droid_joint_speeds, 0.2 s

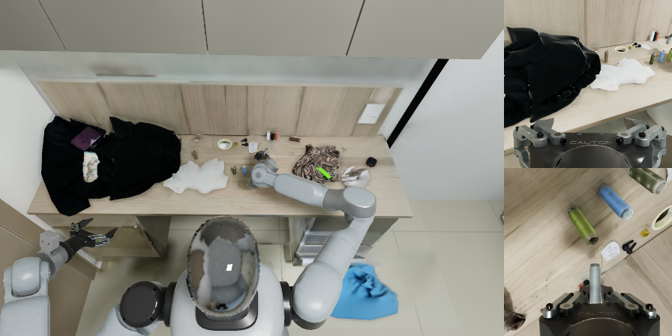R joints 22 55 -67 92 -50 -24 -58, 699 -128 93, 81 -6 -58, 38 80 45, 17. L joints 137 -50 -113 -122 -59 30 45, 298 460 200, 77 -28 -58, -35 -94 -1, 101. Camera -137 -37 1195, 56 -2 -83, -1 -100 2

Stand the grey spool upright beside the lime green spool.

[0.01, -0.11, -0.30, 0.45, -0.72, -0.06, -0.33, 0.89, 0.00, 0.00, 0.00, 0.00, 0.00, 0.00, 0.00, 0.00]
